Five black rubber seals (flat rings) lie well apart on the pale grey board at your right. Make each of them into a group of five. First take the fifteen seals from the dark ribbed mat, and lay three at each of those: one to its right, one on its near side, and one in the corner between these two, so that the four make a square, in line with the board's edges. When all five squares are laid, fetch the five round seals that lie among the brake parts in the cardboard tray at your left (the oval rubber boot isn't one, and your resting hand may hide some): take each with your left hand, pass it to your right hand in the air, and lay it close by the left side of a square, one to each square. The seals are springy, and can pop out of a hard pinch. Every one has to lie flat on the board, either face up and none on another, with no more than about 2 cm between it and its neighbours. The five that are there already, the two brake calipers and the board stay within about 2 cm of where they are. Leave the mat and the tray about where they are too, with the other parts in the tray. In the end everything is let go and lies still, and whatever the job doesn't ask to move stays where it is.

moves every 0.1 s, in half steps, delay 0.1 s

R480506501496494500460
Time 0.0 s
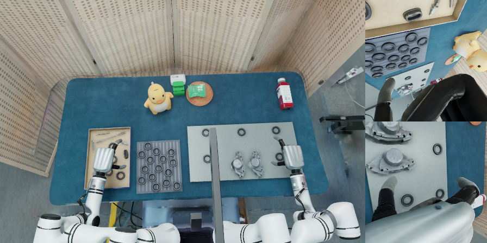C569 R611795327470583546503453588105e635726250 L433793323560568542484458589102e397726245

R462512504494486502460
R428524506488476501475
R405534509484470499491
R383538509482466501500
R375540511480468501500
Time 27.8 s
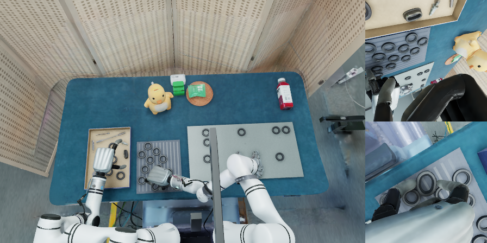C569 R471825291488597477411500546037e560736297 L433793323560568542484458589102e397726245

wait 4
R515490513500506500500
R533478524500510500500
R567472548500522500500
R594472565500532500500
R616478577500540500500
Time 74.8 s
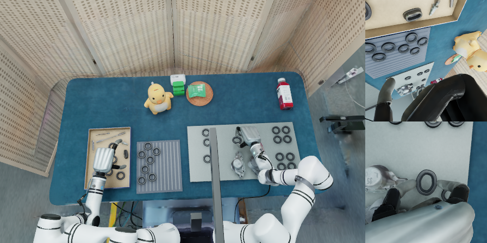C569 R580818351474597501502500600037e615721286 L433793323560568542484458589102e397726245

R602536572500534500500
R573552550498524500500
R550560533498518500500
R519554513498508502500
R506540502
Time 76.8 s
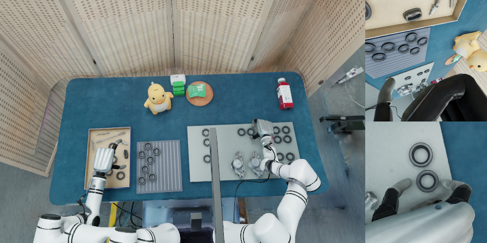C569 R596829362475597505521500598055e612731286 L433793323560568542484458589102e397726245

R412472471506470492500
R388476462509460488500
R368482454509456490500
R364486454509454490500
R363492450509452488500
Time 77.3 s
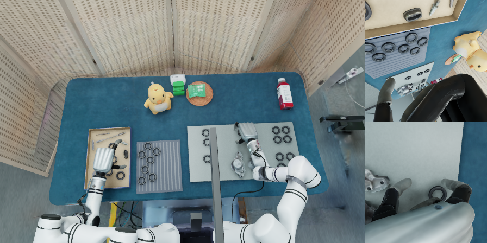C569 R567824352482598504486493599055e608729290 L433793323560568542484458589102e397726245

R362494452511454489500
R363496450509454490500
R361496450509454490500
R362496452509452488500
R361498450509452490500
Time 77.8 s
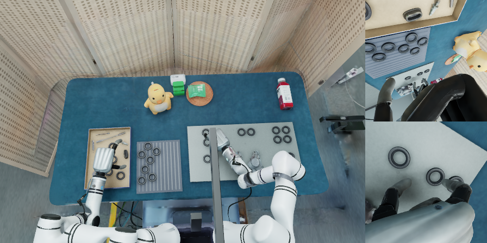C569 R532823340491599507446489583055e595731296 L433793323560568542484458589102e397726245

R363500450509452488500
R363504448509452488500
R361502450509454488500
R363504450509454488500
R361504450507452488500
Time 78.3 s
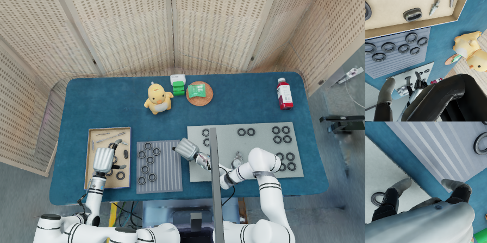C569 R497823327497599512416491553055e574731300 L433793323560568542484458589102e397726245

R363506450509452488500
R367508450509454488500
R373512451509454488500
R392514460509462490500
R414516467509468490500
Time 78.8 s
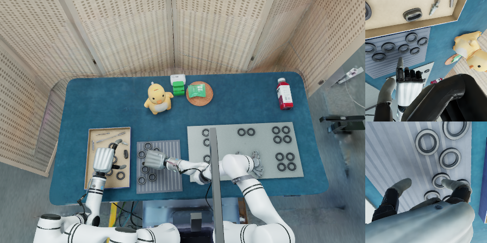C569 R464826316500598518401497517055e553732296 L433793323560568542484458589102e397726245

R443518477506478494500
R467516488508486496500
R486512495504494498500
R496504498
hold
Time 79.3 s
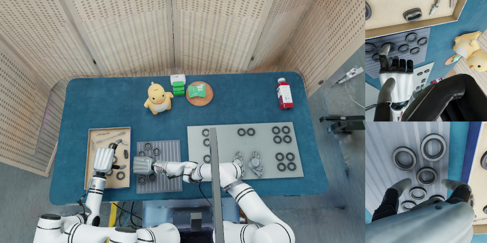C569 R456829312501598521400499506055e544736291 L433793323560568542484458589102e397726245

hold
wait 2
R500510502
R500522502
R500524498
R500518498
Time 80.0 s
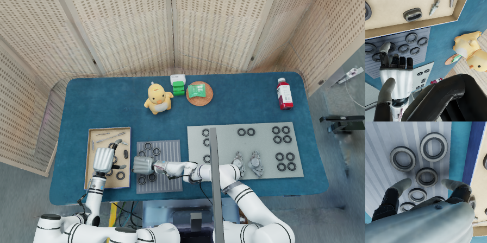C569 R456832313501598521400500506055e544739290 L433793323560568542484458589102e397726245

R500510500500498500489
R500506500500498500489
R498504500502500498489
R498504498500500500493
R498504496498500500494
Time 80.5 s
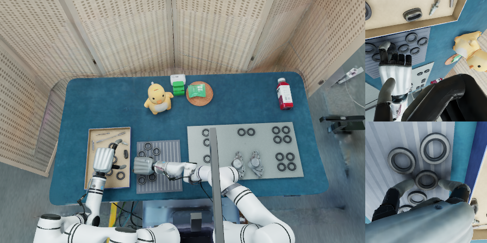C569 R456834313501598521400500506041e543740289 L433793323560568542484458589102e397726245

R500504498
R502494498
R502486498
R500458500
R500436502
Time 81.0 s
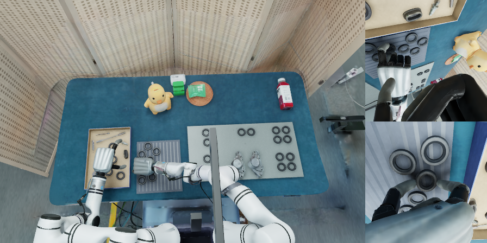C569 R456830312502597522400501504037e543738290 L433793323560568542484458589102e397726245

R498454504
R498484502
hold
hold
hold
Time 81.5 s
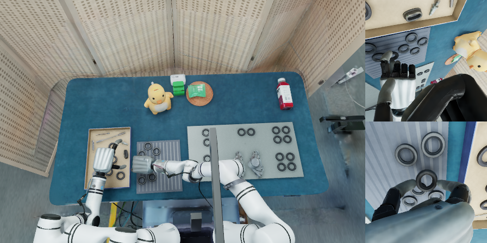C569 R456825312501598521400500505037e547731295 L433793323560568542484458589102e397726245

hold
R522490507500504500500
R543484514500506500500
R583480527498516502500
R614482535500520500500
R636486540496524500500
R642486544498524502500
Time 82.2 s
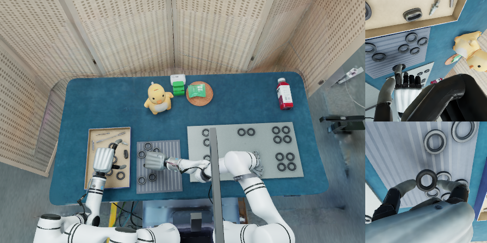C569 R478820318504598521401500517037e561724300 L433793323560568542484458589102e397726245

R646488546500524502500
R646490544500524500500
R646494544500524500500
R646496542500524500500
R648498542500522498500
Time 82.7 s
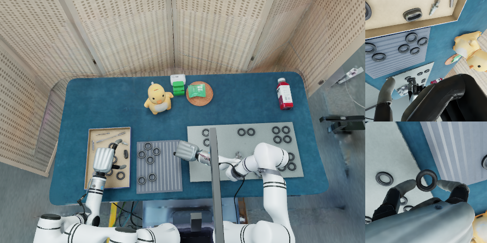C569 R511818328507598520406499535037e583719301 L433793323560568542484458589102e397726245

R648498542500522498500
R648502542502522500500
R648504542502522500500
R648508540502522498500
R648512542502522498500
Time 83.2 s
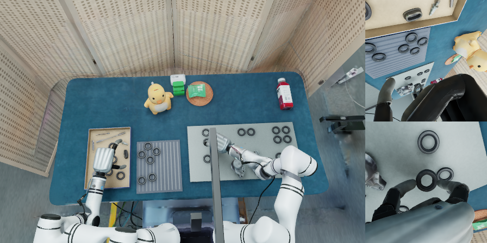C569 R552818340510598517416499555037e604717294 L433793323560568542484458589102e397726245

R644520538500522498500
R640526538502520496500
R611538528502514498500
R583550519500510498500
R540550506
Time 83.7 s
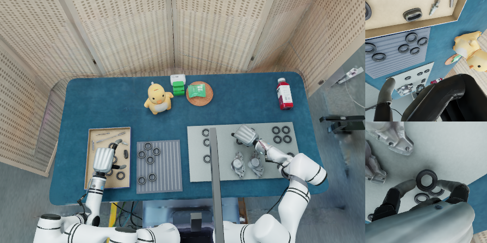C569 R581825349513598516426499567037e611722289 L433793323560568542484458589102e397726245

R512542501
R496526496500500502527
R500514496500500500527
R500506498500500500513
hold
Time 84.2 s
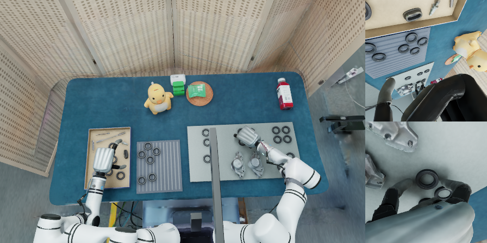C569 R584832349514598516427500568054e611730288 L433793323560568542484458589102e397726245

hold
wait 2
R500488498
R500476498
R490454499
R478438495498500502500
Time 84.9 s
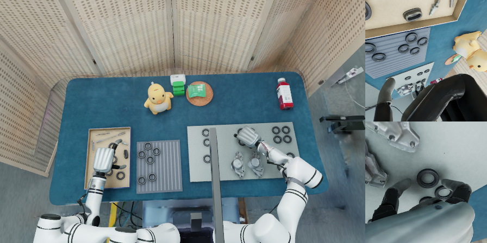C569 R584828348515598515427500568055e611725289 L433793323560568542484458589102e397726245

R437432480494498506500
R406436469492494506500
R376452455489494509500
R370468453489494509500
R365484446485494511500
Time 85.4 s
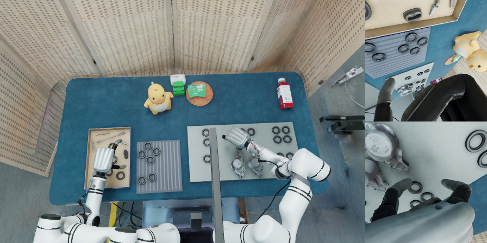C569 R560815339509599509424501565055e607711293 L433793323560568542484458589102e397726245

R365488448485494511500
R363498446485494511500
R361502446487492511500
R361508444485492511500
R361510444485494511500
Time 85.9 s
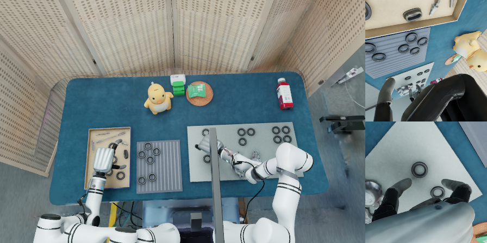C569 R526814327500600498420501561055e593714299 L433793323560568542484458589102e397726245

R363514444487494509500
R363516442487492509500
R363520444487492509500e418546505
R365524446487492509500
R369528444487494509500
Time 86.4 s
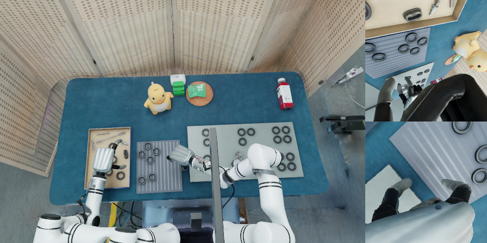C569 R495819315493599488417501556055e574723302 L433793323560568542484458589102e397726245

R375530447487492509500
R396534454490494507500
R418534463494494506500
R447530475494496504500
R469526484
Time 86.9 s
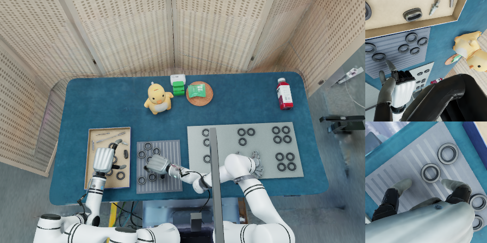C569 R467827304487597478415500552055e557735297 L433793323560568542484458589102e397726245

R488514495
R494504494
hold
hold
R498510500
R498520500
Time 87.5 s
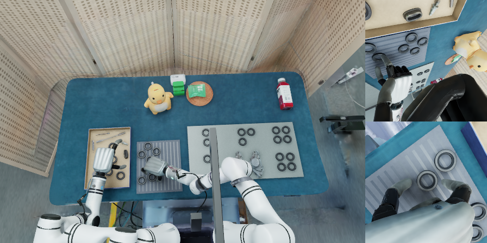C569 R466830303487597478415500552055e555739295 L433793323560568542484458589102e397726245

R500522498
R500518496
R502512498500500500489
R502508498500500500489
R502504500500500500489
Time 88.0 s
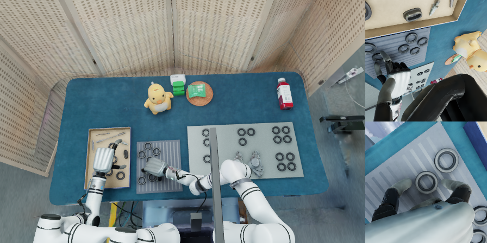C569 R466834303487597478415500552050e555742293 L433793323560568542484458589102e397726245

R500504498500500500493
R500504498500500500494
hold
R502494498
R502486500e492478508
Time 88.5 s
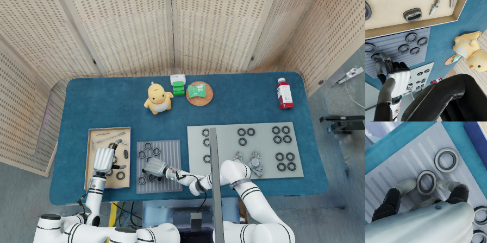C569 R466834303487597478415500552037e554741294 L433793323560568542484458589102e397726245

R500458504e491454518
R500434504
R498454504
R498484504
hold
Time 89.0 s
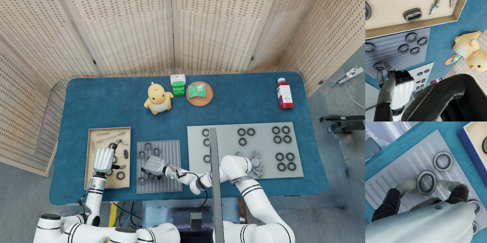C569 R466825303486597478415500552037e554733297 L433793323560568542484458589102e397726245

hold
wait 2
R517488511500506500500
R533476520500512500500
R570470542500526500500
R599470554500536500500
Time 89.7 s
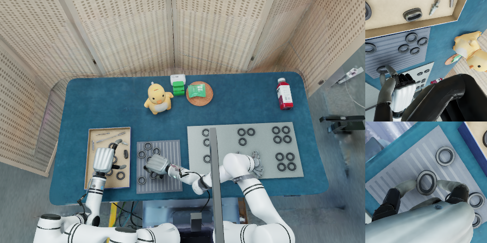C569 R471822305485597479418500557037e557731298 L433793323560568542484458589102e397726245

R621474565500544500500
R629474565500548500500
R635480564500550500500
R635482562500550500500
R635484558500550500500
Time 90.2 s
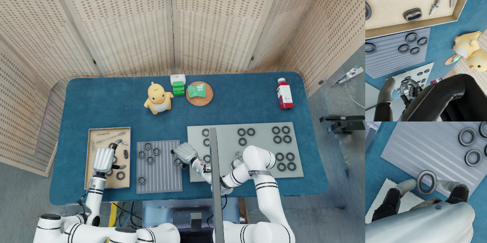C569 R505815322477597487450500587037e576726301 L433793323560568542484458589102e397726245

R637486558500550500500
R639490554500550500500
R641492550500550500500
R640496546500550500500
R642498546500550498500
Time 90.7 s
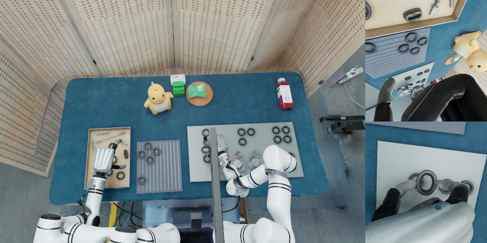C569 R541812335474596498493500600037e592725299 L433793323560568542484458589102e397726245

R642502542500550500500
R642504540500552500500
R644514536500552498500
R640518534500552500500e544514472
R635534528500548500500e538526472
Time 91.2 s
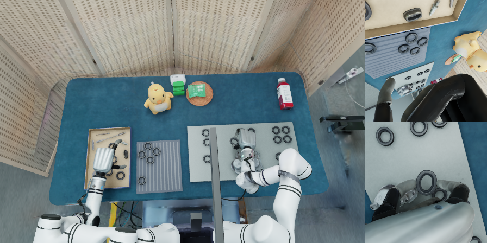C569 R577815345476597509538500593037e603726294 L433793323560568542484458589102e397726245

R629546525500546500500
R589564515500534500500
R556572507500522502500
R520562499498508502500
R508544498
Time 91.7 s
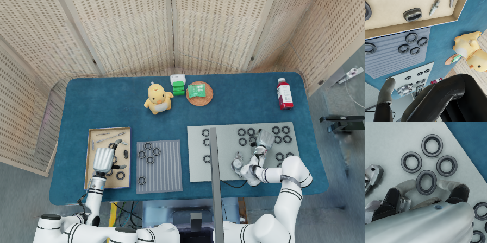C569 R598829349480597515561500580037e606735289 L433793323560568542484458589102e397726245

R498524500500500500527
R498514498500500500527
R500504500500500500513
R500502498500500502505
hold
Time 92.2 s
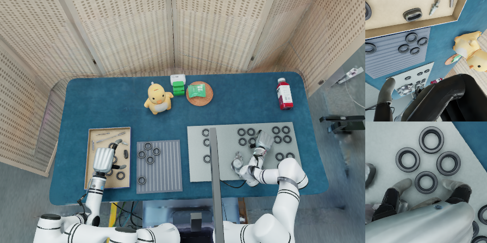C569 R598832349480597515560500580054e605738289 L433793323560568542484458589102e397726245

hold
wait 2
R500490500
R500478500
R492456500502496498500
R480440499502492496500
